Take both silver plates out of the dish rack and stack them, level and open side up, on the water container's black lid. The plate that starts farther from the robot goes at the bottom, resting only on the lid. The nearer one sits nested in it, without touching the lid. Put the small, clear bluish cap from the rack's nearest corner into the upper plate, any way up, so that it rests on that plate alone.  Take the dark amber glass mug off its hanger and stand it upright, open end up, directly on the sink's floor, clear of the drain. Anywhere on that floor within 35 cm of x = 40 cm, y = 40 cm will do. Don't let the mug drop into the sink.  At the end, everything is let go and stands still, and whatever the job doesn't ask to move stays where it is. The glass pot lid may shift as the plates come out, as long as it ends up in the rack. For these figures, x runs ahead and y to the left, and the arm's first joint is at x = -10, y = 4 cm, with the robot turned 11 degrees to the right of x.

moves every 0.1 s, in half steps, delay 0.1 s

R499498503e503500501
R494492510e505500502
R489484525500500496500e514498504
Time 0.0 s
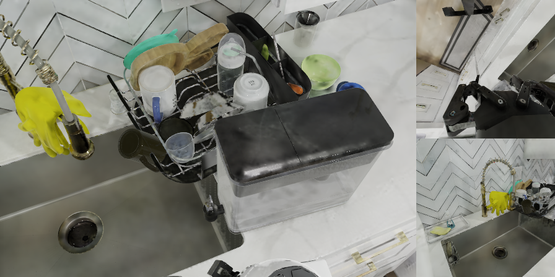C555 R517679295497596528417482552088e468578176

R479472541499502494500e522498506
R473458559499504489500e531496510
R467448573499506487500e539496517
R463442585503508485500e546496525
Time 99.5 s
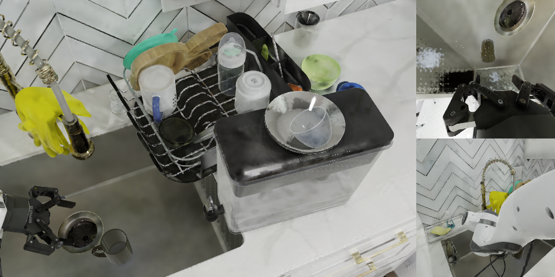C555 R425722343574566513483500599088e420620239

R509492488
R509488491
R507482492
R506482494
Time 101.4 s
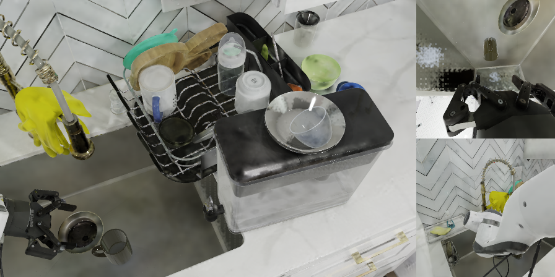C555 R427720341573566515480500598088e421616236

R497500504
hold
hold
hold
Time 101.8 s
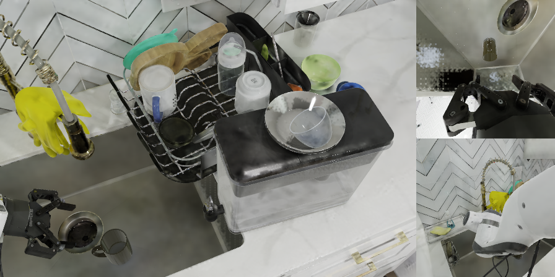C555 R426721341573566515480500598088e421616236

hold
hold
hold
hold
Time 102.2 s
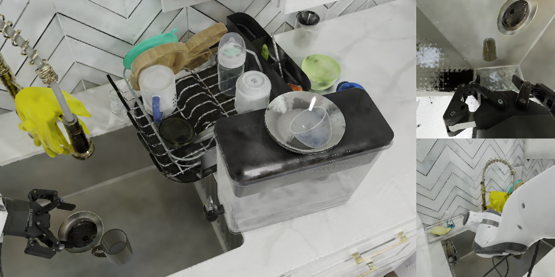C555 R426721342573566515480500598088e421616236

hold
hold
hold
hold
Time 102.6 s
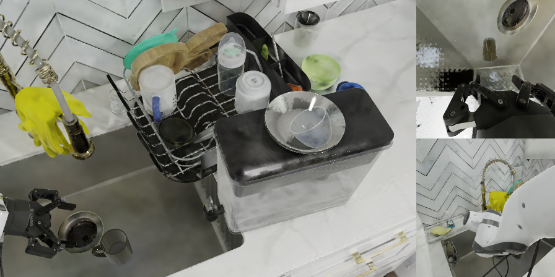C555 R426721342573566515480500598088e421616236

hold
hold
hold
hold
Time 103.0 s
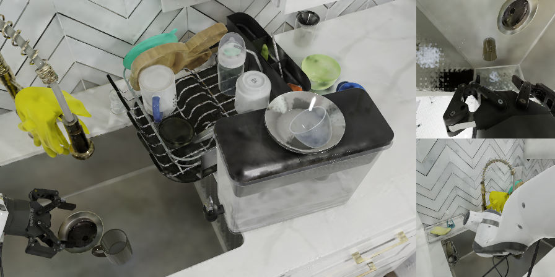C555 R426720342573566515480500598088e421616236

done
